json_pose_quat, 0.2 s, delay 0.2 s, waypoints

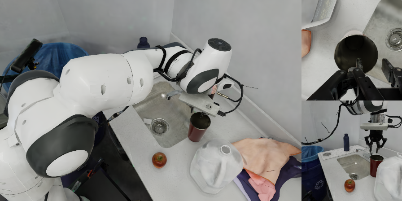R 590 -131 185, 0 1 -100, -21 98 0, 38. Camera 119 -313 874, 44 42 -79, 69 -72 0
{"arm": {"position": [0.590, -0.131, 0.185], "rotation": [0.002, -0.104, 0.995, 0.003], "gripper": 0.038}}

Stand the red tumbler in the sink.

{"arm": {"position": [0.594, -0.155, 0.185], "rotation": [0.002, -0.125, 0.992, 0.003], "gripper": 0.039}}
